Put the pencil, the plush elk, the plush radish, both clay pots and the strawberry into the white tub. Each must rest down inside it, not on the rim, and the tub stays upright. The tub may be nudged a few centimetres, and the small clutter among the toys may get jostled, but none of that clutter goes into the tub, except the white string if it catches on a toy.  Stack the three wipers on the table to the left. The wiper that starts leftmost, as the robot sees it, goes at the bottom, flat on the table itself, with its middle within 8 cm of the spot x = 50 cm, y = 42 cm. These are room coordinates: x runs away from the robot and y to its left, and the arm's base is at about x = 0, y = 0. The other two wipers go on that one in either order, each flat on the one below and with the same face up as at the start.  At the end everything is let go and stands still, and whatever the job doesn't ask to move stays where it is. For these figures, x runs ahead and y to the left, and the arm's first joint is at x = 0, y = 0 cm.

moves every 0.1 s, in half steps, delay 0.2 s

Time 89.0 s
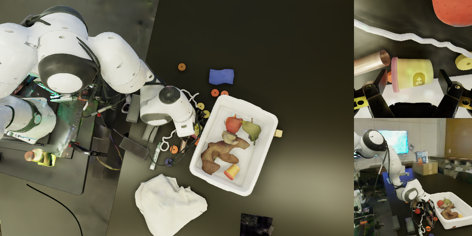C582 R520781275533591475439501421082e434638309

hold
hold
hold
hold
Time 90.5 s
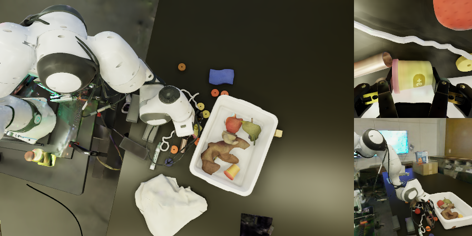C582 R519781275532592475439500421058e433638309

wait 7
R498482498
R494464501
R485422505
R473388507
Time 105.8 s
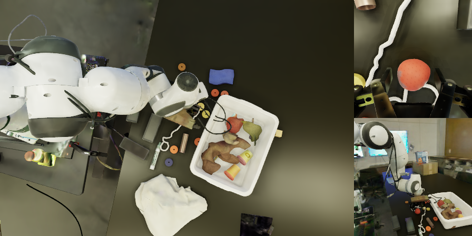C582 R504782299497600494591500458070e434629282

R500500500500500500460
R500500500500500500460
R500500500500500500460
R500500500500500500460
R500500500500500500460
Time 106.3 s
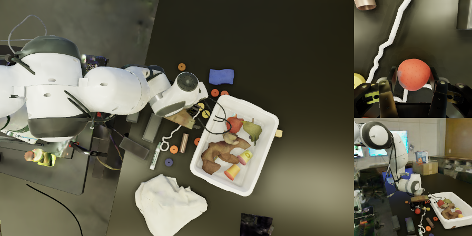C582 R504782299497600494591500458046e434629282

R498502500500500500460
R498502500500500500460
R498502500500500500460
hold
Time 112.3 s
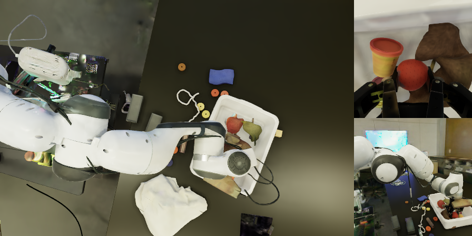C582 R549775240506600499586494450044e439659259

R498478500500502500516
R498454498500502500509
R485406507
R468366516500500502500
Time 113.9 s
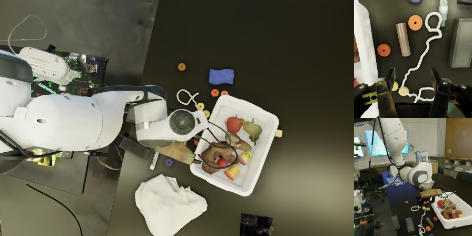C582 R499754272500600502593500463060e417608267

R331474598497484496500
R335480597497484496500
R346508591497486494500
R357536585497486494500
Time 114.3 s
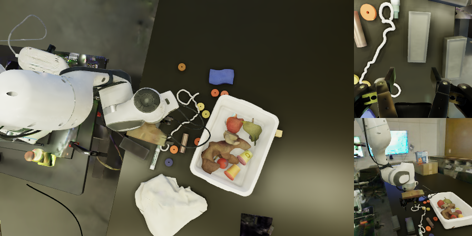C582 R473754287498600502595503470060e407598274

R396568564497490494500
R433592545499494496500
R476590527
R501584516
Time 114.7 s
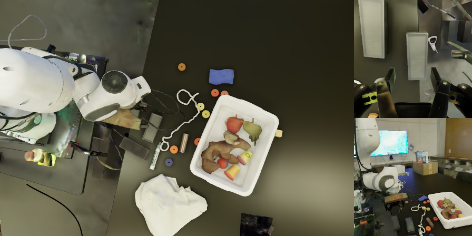C582 R450761299498600499597502476060e406597282

R516558509
R526534508
R528516509503496495500
R526506511503496493500
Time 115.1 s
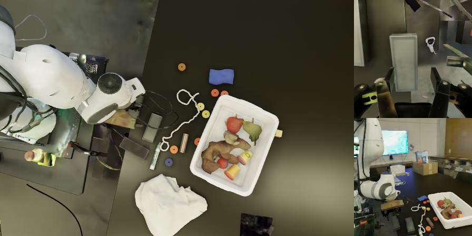C582 R447770300497600499597503476060e414603288

R523502512503498493500
R520502511
R516502509
R511502506
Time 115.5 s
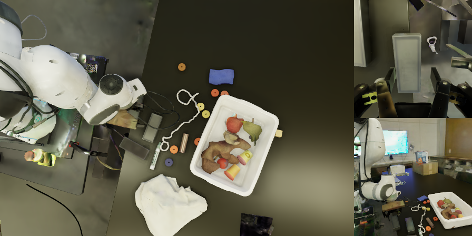C582 R448771300499600500597501476060e415604288

R507502503
hold
hold
hold
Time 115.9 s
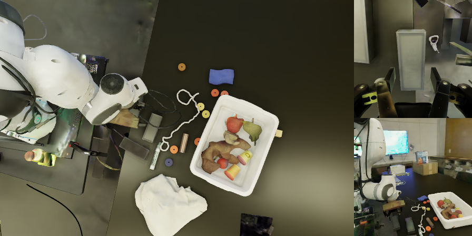C582 R450771301500600500597500477060e416605289

hold
hold
R498516500500500500520
R498532500500500500520
R498542500500498500516
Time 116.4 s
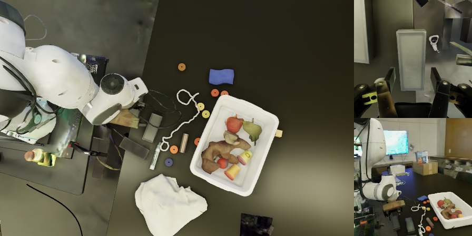C582 R450772301500600501597500477062e417606289

R500546502498498502506
R502542502
R504536501
R504530501
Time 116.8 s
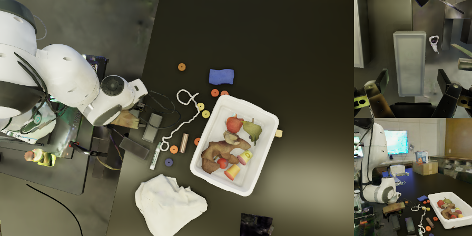C582 R449777301500600500597501478080e420610292

R504526499
R504524499
R504522499
R502516502
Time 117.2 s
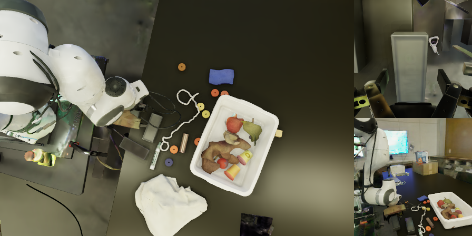C582 R450780301499600500598501478080e423613294

R502512502
R502506502
R502504500
R502502500
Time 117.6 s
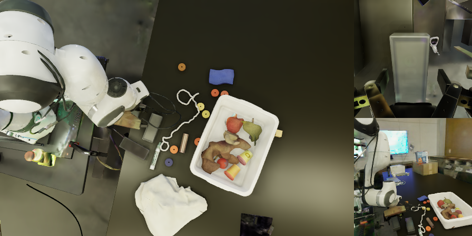C582 R450782301499600500598501478080e425615295

hold
hold
hold
hold
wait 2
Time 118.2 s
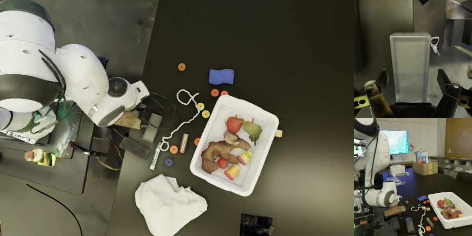C582 R450783301499600500597501478080e425615295

hold
hold
R500500500500500500460
R500498500500500500460
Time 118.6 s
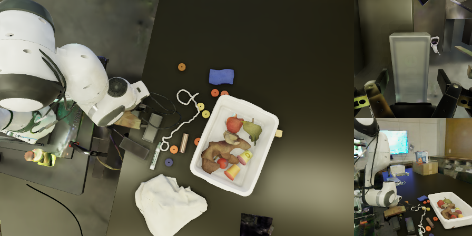C582 R450783301499600500597501477080e425616295

R500498500500500500460
R500498500500500500460
R500498500500500500460
R500500500500498500460
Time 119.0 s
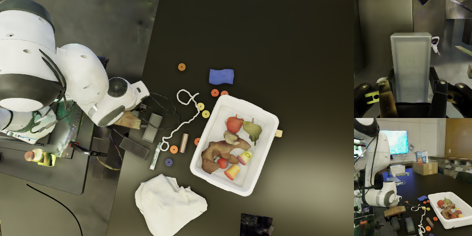C582 R450783301499600500597501477053e425616295

R500500500500498500460
R500500500500498500460
hold
hold
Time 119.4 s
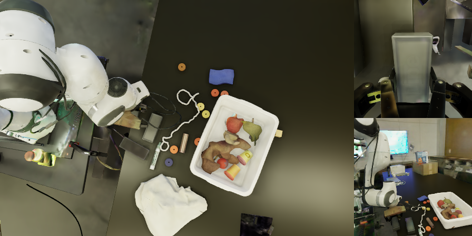C582 R450783301499600500597500477051e425616295

hold
hold
hold
hold
R500476500
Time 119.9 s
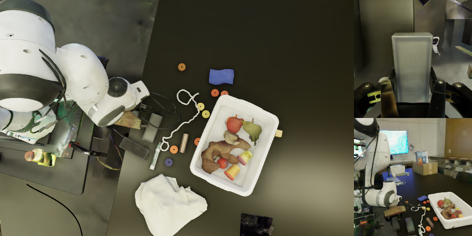C582 R450783301499600500597500478051e424615295

R502454502
R526428540500504500490
R546404573500508500490
R573412611500516500490
R593430631498520500490
R602458646496526503490
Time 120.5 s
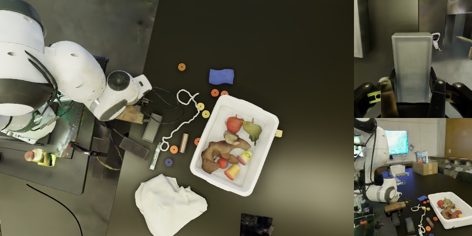C582 R455776308500600501597500477051e421611293

R605482654496528503490
R608498657496530503490
R610510659499530504490
R613520660499530504490
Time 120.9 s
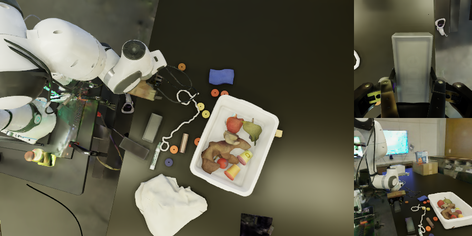C582 R470768330501600501595499468051e418609296

R615524660499528504490
R608538647499526504490
R600550634497522505490
R574570596497518505490
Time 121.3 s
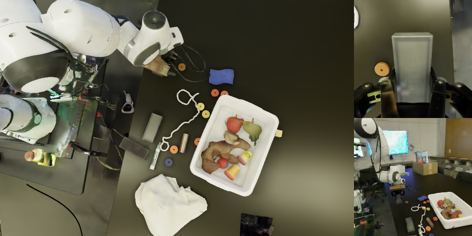C582 R487768356501600501590499456051e424619306

R554584561496514503490
R534582528496510503490
R521570506496510503490
R516544499496508501490
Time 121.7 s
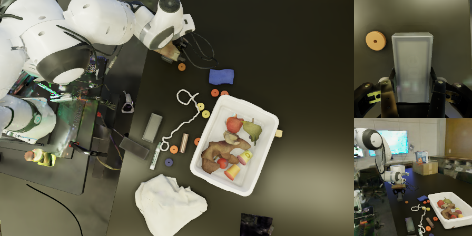C582 R494775369500600502588500453051e428630313

R514520497496508501490
R512506500498506498490
R510498500498506498490
R508498499496506499490
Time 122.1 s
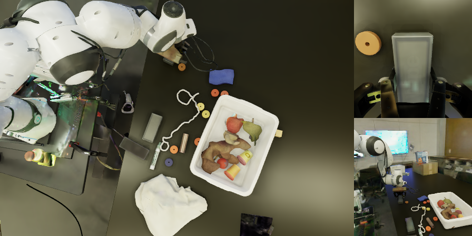C582 R495782369499600501588501452051e431637314

R506500497496506501490
R503500495
R501502496
R501502496
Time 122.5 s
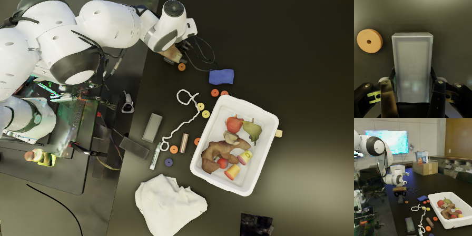C582 R496782370500600501587501450051e431637315

R502502498
hold
hold
hold
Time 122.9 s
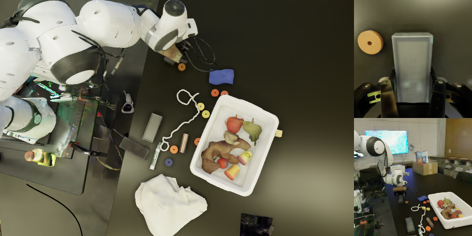C582 R496782369499600500586501449051e431638315

hold
hold
R500500498500500500529
R500500500500500500529
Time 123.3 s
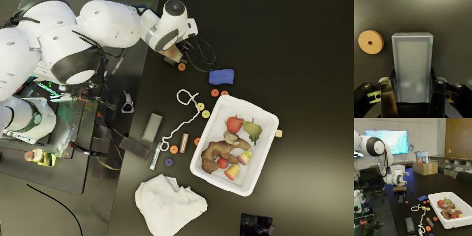C582 R496782369499600500586501449051e431638315

R498500500500500500529
R498500500500500500521
R498500500500500500511
hold
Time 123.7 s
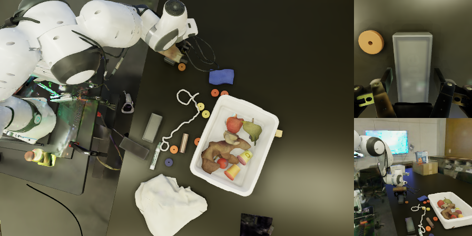C582 R496782369499600500586501449079e431638315

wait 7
R500478498
R499456496
R489422459500498500500
R475392421500496500500
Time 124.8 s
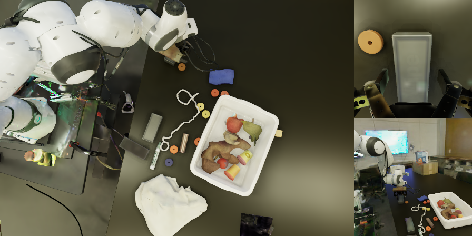C582 R497782369499600500586500449080e431637314

R456400368500492502500
R440418326500486502500
R426446306502482502500
R419466301504482501500
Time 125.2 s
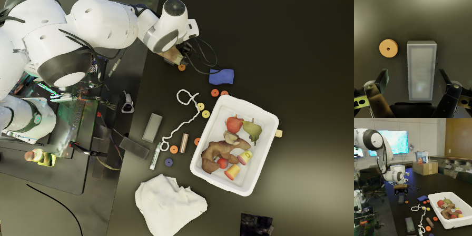C582 R497772360500600498586499449080e429628309

R416476306506480501500
R419478313506480499500
R422480317506480499500
R427480320506480497500
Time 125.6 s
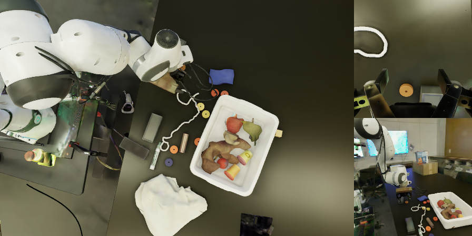C582 R488770326498600498590501456080e425616293

R434488337504482497500
R441496354503484495500
R455502396503488495500
R465508433505492495500
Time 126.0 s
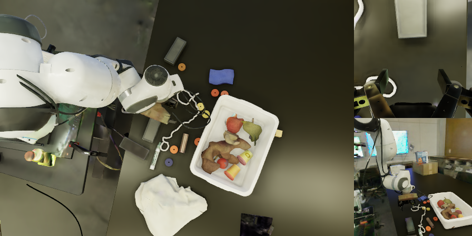C582 R480770302498600498592501461080e423611282

R480500469505492495500
R490496492503494495500
R496492501504494497500
R499492504504494497500
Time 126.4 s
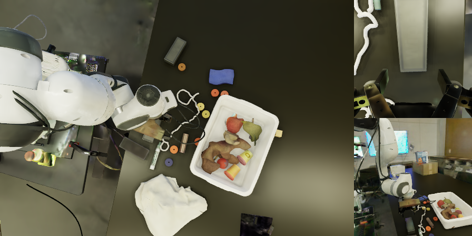C582 R475773290498600499593501463080e422611277

R500492502504494497500
R500492502504494497500
R498492502504496497500
R498492502
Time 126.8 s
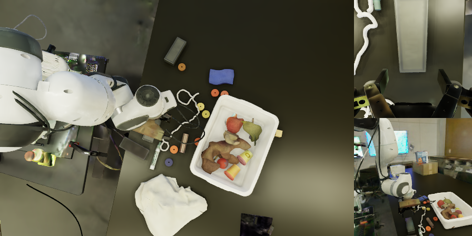C582 R475773290498600499593501464080e422611277

R496492501
R498492500
R498494500
hold
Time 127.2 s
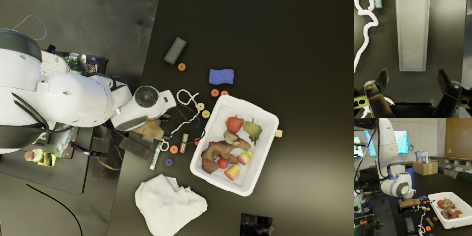C582 R475772290499600500594501466080e421610276

hold
hold
hold
hold
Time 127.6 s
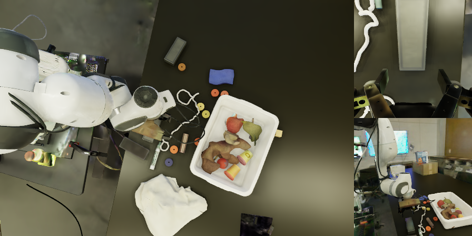C582 R475771291499600500594501465080e421610276

hold
R494520481
R490534465
R486546456
R489542463
R490544469
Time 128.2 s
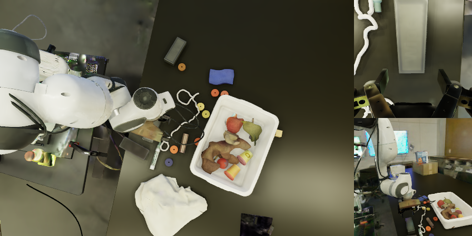C582 R474772288499600500594501465080e421610276

R493540473
R495536474
R497534474
R500532478
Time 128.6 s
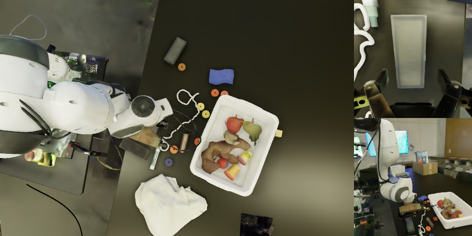C582 R471777284499600501593501464080e423613274

R500530480
R502530479
R502528479
R505528481
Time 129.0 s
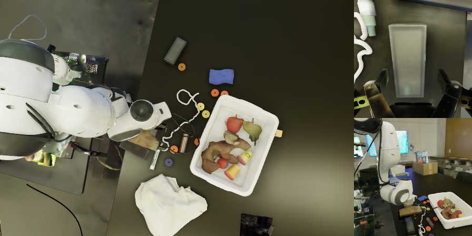C582 R470779282499600501593501464080e424615273

R507524484
R508520488
R511518492
R511518492
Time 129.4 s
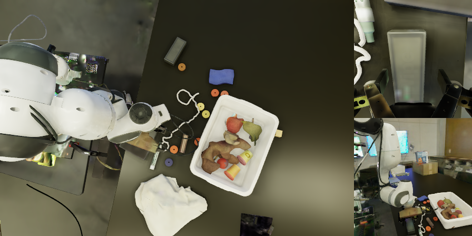C582 R469781280499600501593501464080e425616273

R511516492
R511516492
R509516492
R508512497
R504508499
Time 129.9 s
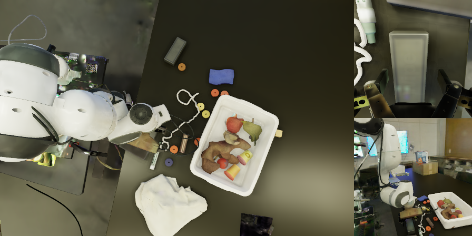C582 R470782279499600500594501465080e426616272

R502502502
hold
hold
R498496502
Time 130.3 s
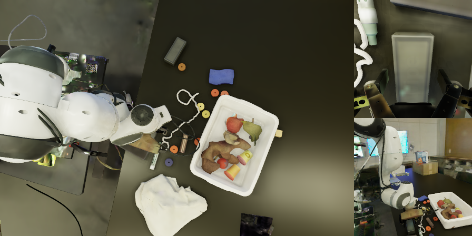C582 R471783279499600500594501466080e427618272

R498496500
R498496500
R498496500
R498496500
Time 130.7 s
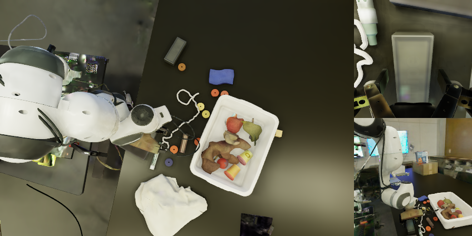C582 R471783279499600500594501465080e427618272

R498496500
R498496500
R498496500
R498496500
R498496500
R498496500
hold
R496498501
R496498501
R496500501
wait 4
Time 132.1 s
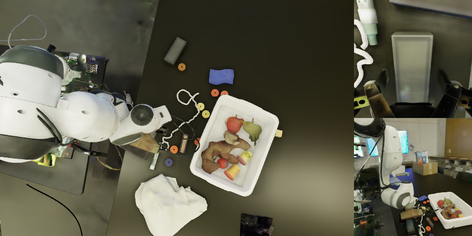C582 R470783279499600500594501465080e427618272

hold
R500500500500500500460
R500500500500500500460
R500500500500500500460
R500500500500500500460
R500500500500500500460
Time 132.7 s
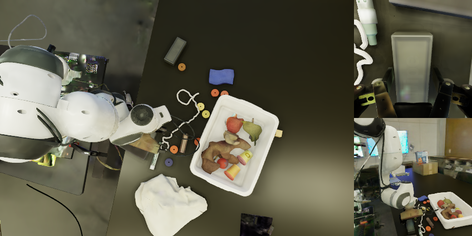C582 R470783279499600500594501465061e427618272

R500500500500500500460
R500500500500500500460
R500500500500500500460
hold
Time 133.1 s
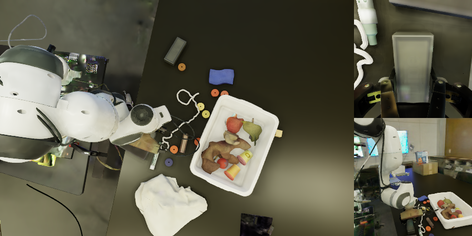C582 R470783279499600500594501465051e426617272

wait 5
R500480502
R500460502
R506418519
R508382535
R518380576500506500490
R524390611498508500490
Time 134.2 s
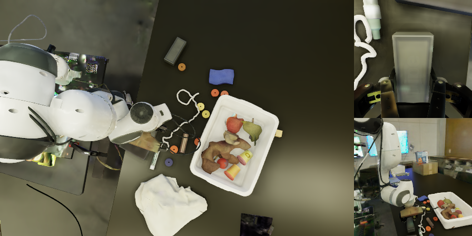C582 R472778281500600501594500466051e424614273

R528426643498510502490
R534460665499512504490
R541486671501514504490
R554502671500514502490
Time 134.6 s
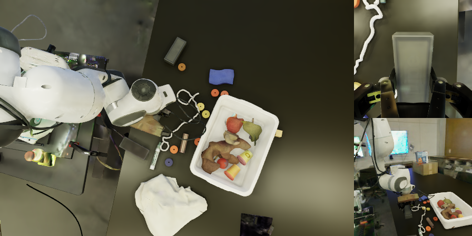C582 R476763297501600500593499464051e416605278

R561510670500514502490
R566518671501516504490
R566522675501516504490
R569524677503516504490
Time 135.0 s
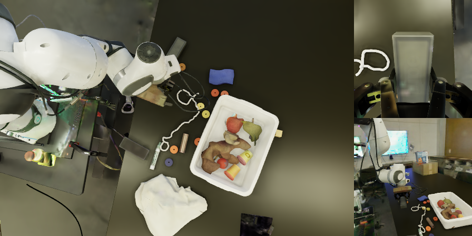C582 R481759323502600499591498459051e416605289

R568530675503514504490
R568534673503514504490
R563550655501512506490
R558564638501512506490
